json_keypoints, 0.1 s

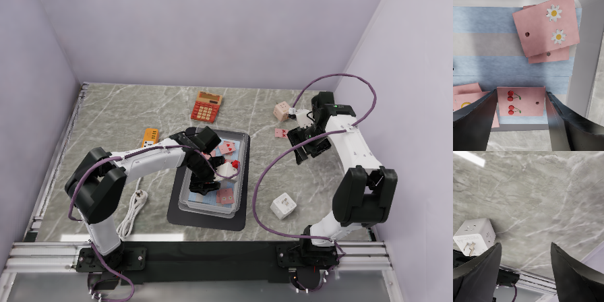R 293 -313 150, 21 11 -97, 44 -90 0, 57. L 221 14 79, -9 -47 -88, -98 18 1, 57. Camera -185 21 933, 53 -7 -84, -4 -100 7
{"right": {"points": [267.1, -325.7, 267.0, 275.8, -278.1, 150.6, 309.4, -347.3, 150.3]}, "left": {"points": [231.9, 70.2, 184.8, 183.2, 21.0, 79.5, 259.1, 7.4, 79.0]}}

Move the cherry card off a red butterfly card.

{"right": {"points": [267.3, -325.7, 267.0, 276.0, -278.5, 150.7, 309.2, -346.8, 150.2]}, "left": {"points": [228.6, 73.9, 201.4, 179.2, 21.2, 96.2, 264.5, 6.0, 99.5]}}
